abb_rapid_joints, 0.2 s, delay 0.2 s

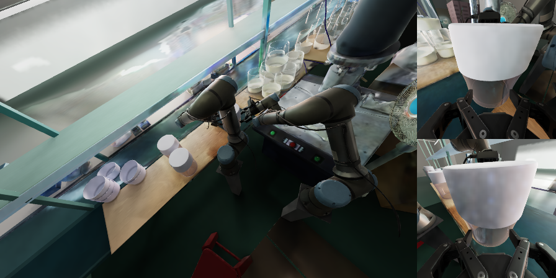R joints -38 -130 -95 -13 142 -50, 393 341 125, -40 77 -50, 89 46 -1, 88. L joints -11 -98 -120 -103 56 157, 327 471 125, 40 -77 -50, -89 -46 -1, 88. Camera -327 -4 966, 41 47 -79, 48 -84 -25
T_ROB_R: MoveAbsJ [-38.5,-130.2,-94.8,-12.7,141.8,-50.3], vmax, fine, tool0;
T_ROB_R: g_MoveTo 87.6;
T_ROB_L: MoveAbsJ [-11.4,-98.1,-119.6,-103.5,56.4,156.9], vmax, fine, tool0;
T_ROB_L: g_MoveTo 87.6;

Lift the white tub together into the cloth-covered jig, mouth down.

T_ROB_R: MoveAbsJ [-45.7,-120.9,-114.1,6.4,137.1,-39.5], vmax, fine, tool0;
T_ROB_L: MoveAbsJ [-30.3,-97.6,-119.2,-103.8,53.8,154.7], vmax, fine, tool0;
T_ROB_L: g_MoveTo 87.3;
